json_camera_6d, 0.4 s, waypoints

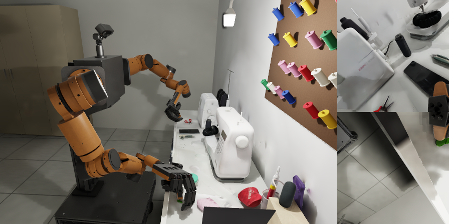R 58 402 918, 4 100 4, -11 -4 99, 71, tips -96 -72 151, -117 -142 154, -94 -162 152, -38 -90 42, -19 -109 34. L 89 48 1589, 67 71 22, -5 34 -94, 44, tips -97 76 147, -100 121 152, -75 138 149, -37 91 42, -19 109 34. Camera 715, 0 -94 -34
{"right": {"position": [0.058, 0.402, 0.918], "rotation": [-0.994, 0.039, -0.106, -0.107, -0.036, 0.994], "gripper": 0.071, "thumb": [-0.096, -0.072, 0.151], "index": [-0.117, -0.142, 0.154], "middle": [-0.094, -0.162, 0.152], "ring": [-0.038, -0.090, 0.042], "little": [-0.019, -0.109, 0.034]}, "left": {"position": [0.089, 0.048, 1.589], "rotation": [0.742, -0.615, -0.267, -0.053, 0.343, -0.938], "gripper": 0.044, "thumb": [-0.097, 0.076, 0.147], "index": [-0.100, 0.121, 0.152], "middle": [-0.075, 0.138, 0.149], "ring": [-0.037, 0.091, 0.042], "little": [-0.019, 0.109, 0.034]}}

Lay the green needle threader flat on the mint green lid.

{"right": {"position": [0.054, 0.411, 0.895], "rotation": [-0.999, 0.015, -0.036, -0.037, -0.038, 0.999], "gripper": 0.070, "thumb": [-0.096, -0.072, 0.151], "index": [-0.117, -0.142, 0.153], "middle": [-0.094, -0.162, 0.152], "ring": [-0.038, -0.091, 0.042], "little": [-0.019, -0.109, 0.035]}, "left": {"position": [0.089, 0.048, 1.589], "rotation": [0.742, -0.615, -0.267, -0.053, 0.343, -0.938], "gripper": 0.043, "thumb": [-0.097, 0.077, 0.147], "index": [-0.100, 0.122, 0.152], "middle": [-0.076, 0.138, 0.149], "ring": [-0.037, 0.091, 0.043], "little": [-0.019, 0.109, 0.034]}}
